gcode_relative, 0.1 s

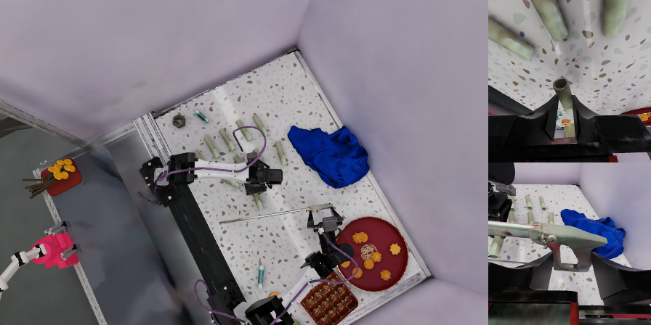R 474 -141 189, 41 90 -16, 91 -38 16, 71. L 311 45 81, -3 -3 -100, 94 -34 -2, 26. Camera 219 -13 1434, 9 13 -99, 84 -54 0

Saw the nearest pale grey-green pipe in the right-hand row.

T1 G91 G1 X0.0 Y0.0 Z0.0 A0.0 B0.0 C0.0 S30.1
T2 G91 G1 X10.1 Y-6.8 Z0.6 A-0.2 B-1.4 C-1.4 S0.0
